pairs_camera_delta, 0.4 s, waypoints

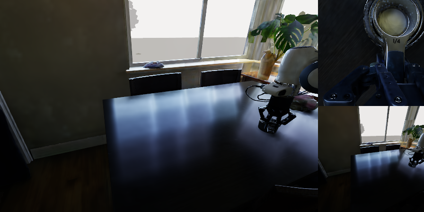R 510 97 713, -1 90 44, 88 22 -42, 28. Camera 444, 1 -90 -44

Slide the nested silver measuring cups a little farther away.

position x=-7 y=-3 z=+5 rotation rx=-0.5 ry=+8.3 rz=+4.1 grip=-28
